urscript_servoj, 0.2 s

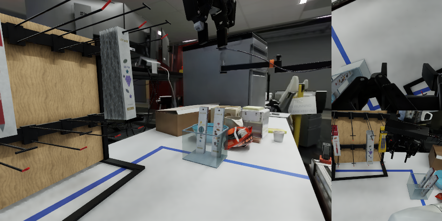R joints 5 -43 0 -149 1 102 28, 306 31 363, -8 2 -100, 39 92 -1, 53. Camera 191 398 267, 54 -83 -13, -84 -54 -2
servoj([0.0815, -0.7475, 0.0025, -2.5935, 0.0148, 1.7770, 0.4822])
rq_move(100)

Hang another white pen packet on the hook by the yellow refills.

servoj([0.0003, -0.7704, -0.0434, -2.6567, -0.0022, 1.8318, 0.5367])
rq_move(99)
